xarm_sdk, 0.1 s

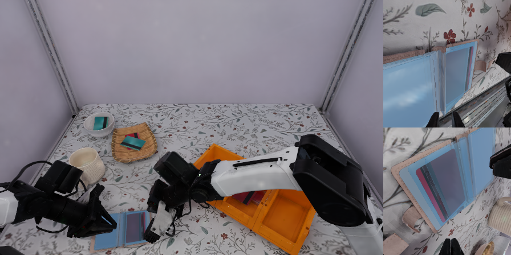R 206 134 48, 10 68 -73, 11 72 68, 0. L 150 234 47, 10 -64 -76, 15 -75 65, 12. Camera -165 -3 668, 76 3 -65, 3 -100 -2
right.set_servo_cartesian([206.5, 133.5, 48.4, 136.8, -0.1, 171.5])
right.set_gripper_position(0)
left.set_servo_cartesian([150.3, 234.0, 47.4, 139.6, 1.4, 10.6])
left.set_gripper_position(118)

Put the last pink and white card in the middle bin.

right.set_servo_cartesian([205.6, 134.9, 45.0, 136.9, -0.1, 171.5])
left.set_servo_cartesian([152.4, 231.1, 43.4, 138.6, 1.4, 10.6])
left.set_gripper_position(116)
